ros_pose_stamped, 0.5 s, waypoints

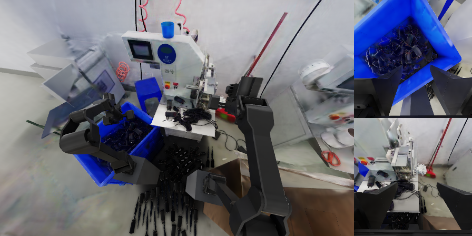R 356 -227 278, 77 0 -64, 0 -100 0, 86. L 271 391 33, 19 11 -98, 49 -87 -1, 60. Camera -23 -58 664, 53 11 -84, 20 -98 0
right_pose: {position: {x: 0.3558, y: -0.2272, z: 0.2784}, orientation: {x: -0.905, y: 0.002, z: -0.425, w: 0.000}}
right_gripper: {position: 0.0860}
left_pose: {position: {x: 0.2709, y: 0.3907, z: 0.0334}, orientation: {x: -0.962, y: -0.250, z: -0.106, w: 0.032}}
left_gripper: {position: 0.0598}

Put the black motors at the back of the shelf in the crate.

right_pose: {position: {x: 0.3558, y: -0.2273, z: 0.2785}, orientation: {x: -0.905, y: 0.002, z: -0.425, w: 0.000}}
left_pose: {position: {x: 0.3556, y: 0.2810, z: 0.0905}, orientation: {x: -0.980, y: -0.156, z: -0.122, w: -0.001}}
left_gripper: {position: 0.0612}
